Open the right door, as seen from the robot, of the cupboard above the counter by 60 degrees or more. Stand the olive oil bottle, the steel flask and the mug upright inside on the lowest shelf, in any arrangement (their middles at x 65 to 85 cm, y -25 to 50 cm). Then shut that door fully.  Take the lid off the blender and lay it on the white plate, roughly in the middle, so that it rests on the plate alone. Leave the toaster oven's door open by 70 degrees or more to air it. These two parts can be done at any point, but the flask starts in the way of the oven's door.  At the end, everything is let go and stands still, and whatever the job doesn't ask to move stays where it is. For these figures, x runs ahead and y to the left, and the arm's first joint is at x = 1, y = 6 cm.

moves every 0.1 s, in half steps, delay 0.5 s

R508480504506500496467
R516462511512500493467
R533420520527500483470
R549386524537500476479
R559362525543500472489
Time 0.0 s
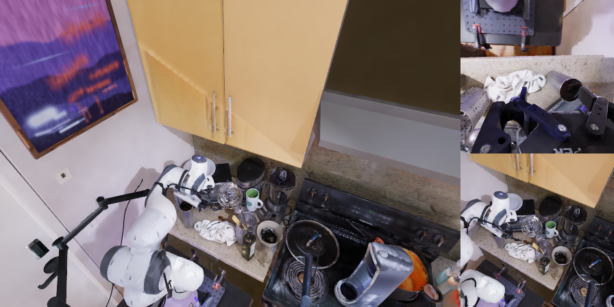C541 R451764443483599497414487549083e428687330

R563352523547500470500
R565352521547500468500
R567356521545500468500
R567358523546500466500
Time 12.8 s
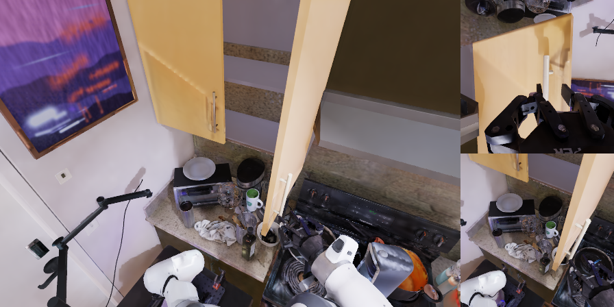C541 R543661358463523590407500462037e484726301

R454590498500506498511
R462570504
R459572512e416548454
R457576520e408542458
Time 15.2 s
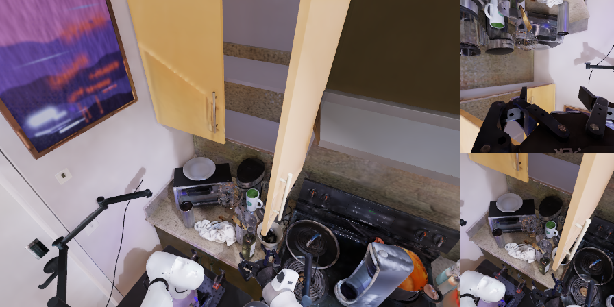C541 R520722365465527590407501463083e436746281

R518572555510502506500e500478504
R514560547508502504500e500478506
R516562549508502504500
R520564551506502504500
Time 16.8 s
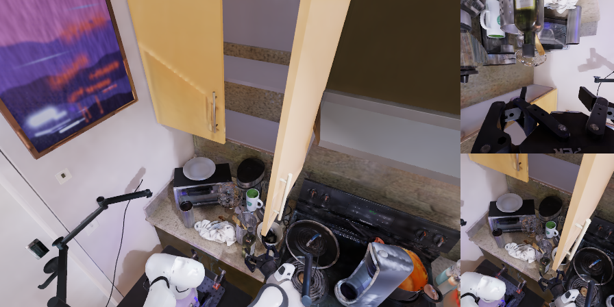C541 R527759390457513589410500457083e446746281

R515538521502502500500e526502505
R513532517
R513530513
R511528513500502500500
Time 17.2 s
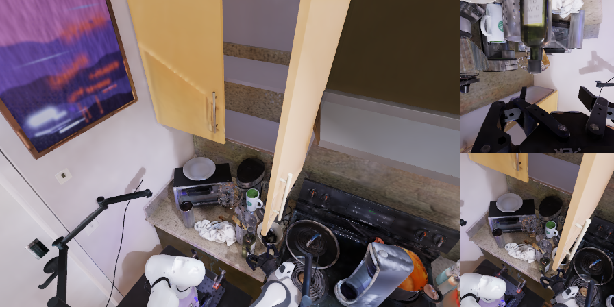C541 R529769397456511589410500455083e453748281

R512526511
R512526511
R512526511500502500500
R510522508
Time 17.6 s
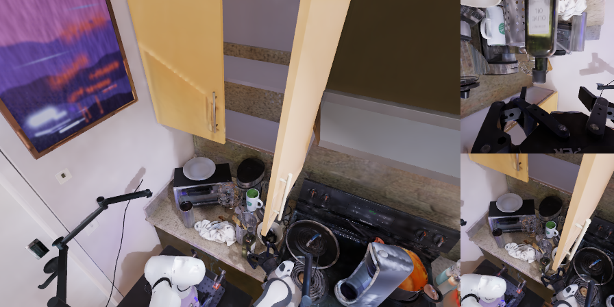C541 R530774400455509589411500455083e457749282

R510516506e506494502
R508512504e502492502
R508510502
R508508500
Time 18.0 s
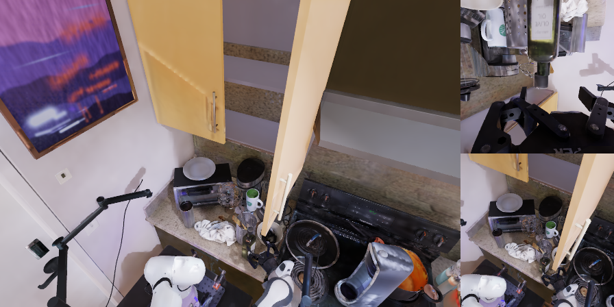C541 R530776401454509588411500454083e459749282

R508508500
R506506500
R502504502
hold
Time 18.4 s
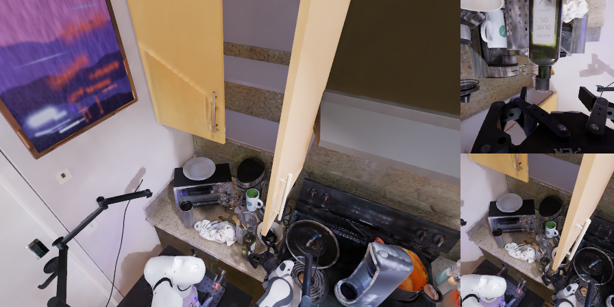C541 R531778402454508588412501453083e461750282

hold
R498496502
R498496502
R498496502
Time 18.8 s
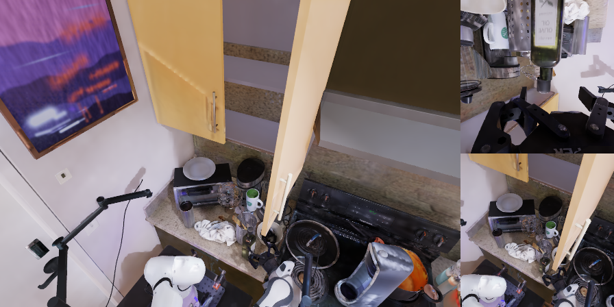C541 R532779402455509589411501455083e461749282

R498496502
hold
hold
hold
hold
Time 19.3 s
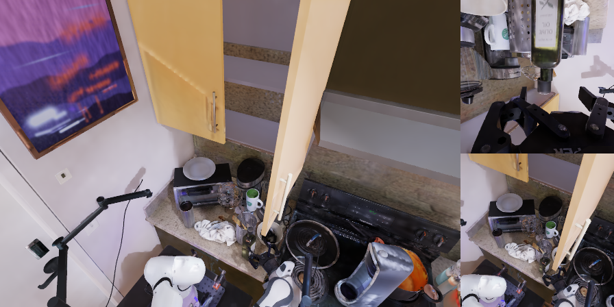C541 R532779402455509589411500455083e461749282

hold
R493504512
R489508524
R478514549
R467520569
R465522572
R465520570
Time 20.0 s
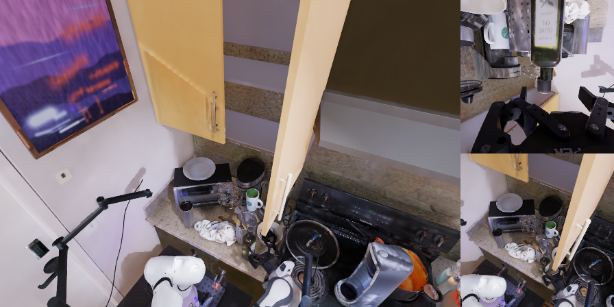C541 R532779402455509589411500455083e461749283

R474514553
R480508537
R491504518
R496502506
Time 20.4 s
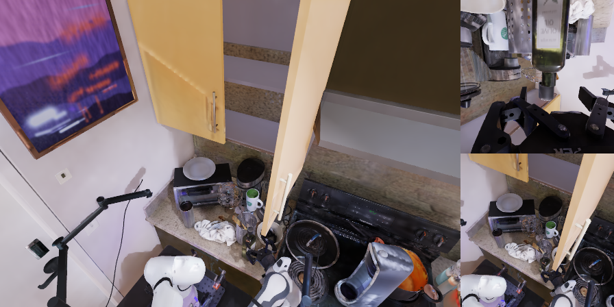C541 R529781409456509589411500455083e462749283

hold
hold
R500500500502502500460
R500500500502502500460
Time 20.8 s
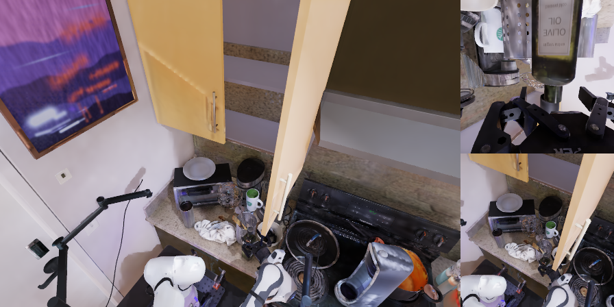C541 R525783418455509589411500455083e465749284

R500498498502500500460e498498500
R500498498500500500460e498498500
R500496498500500500460
R500496498500500500460
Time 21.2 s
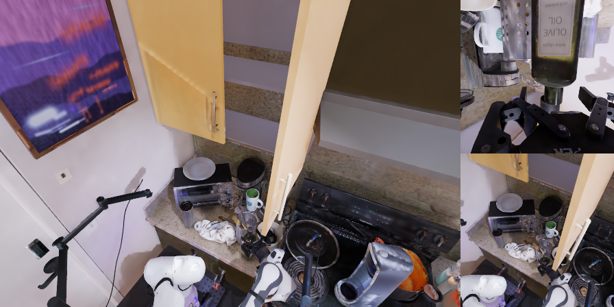C541 R524783418455509589411500455080e465749284

R500496498500500500460
R500496498500500500467
R500496498500500500471
R500498498500500500471
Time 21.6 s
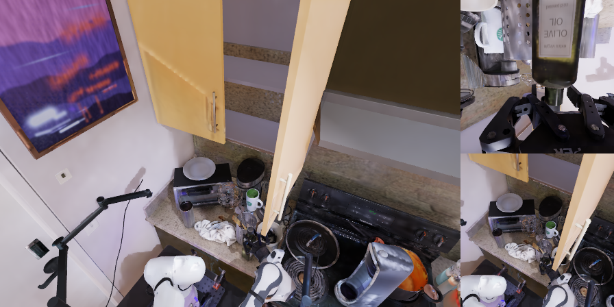C541 R524783418455509589411500455047e465749284

R500498498500500500471
hold
hold
hold
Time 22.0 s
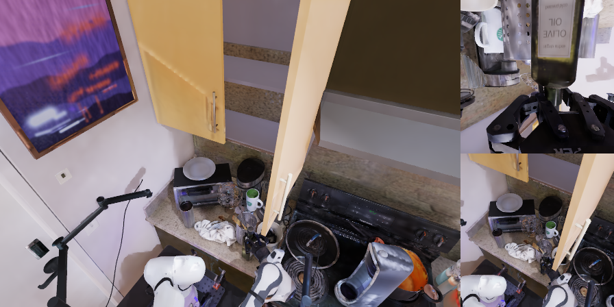C541 R524783418455509589411500455029e465749284

hold
R498490500
R498482500
R498462500
R498444502
R498432502
R496428504
R494444502
R494460502502498506490
R494472502504498506490
R494476502504498506490
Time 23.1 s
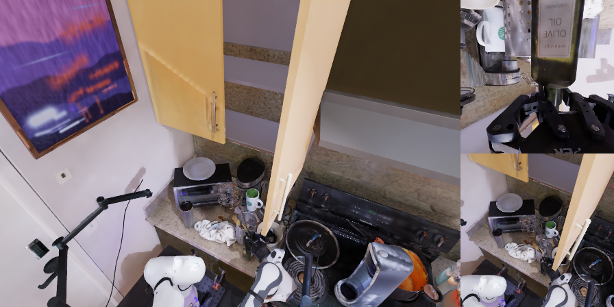C541 R525780418456510589410502456029e464747284

R494474502504498506490
R496474502504498506490
R496476500504498506490
R498480500
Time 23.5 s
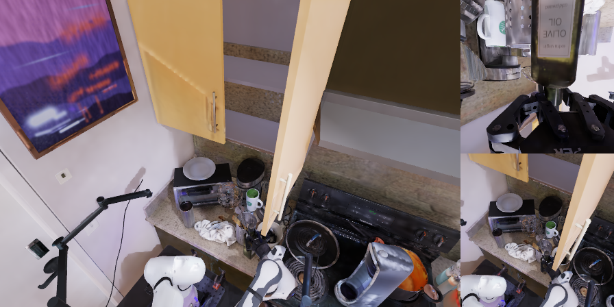C541 R525776418457512589410502456029e463746284

R500486500
R502492500
R504494500
R504496500
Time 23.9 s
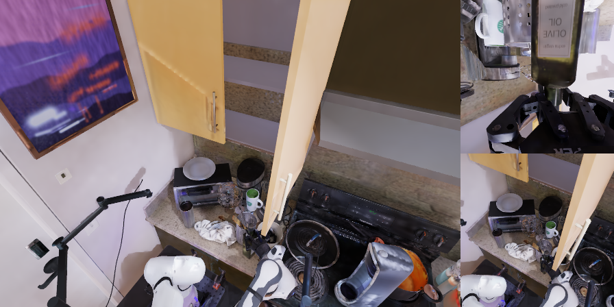C541 R524775418456511589410501456029e463745284

hold
hold
hold
R502504500
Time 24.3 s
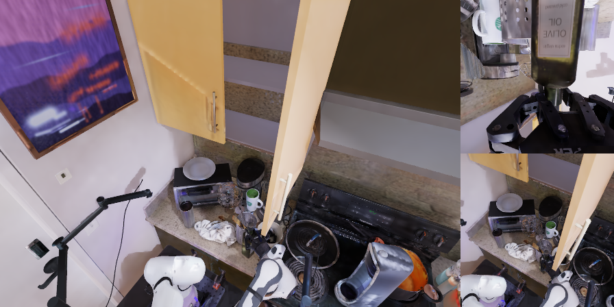C541 R524773418455510589411500455029e462745284

R500506500
R500506500
R500506500
R500506500
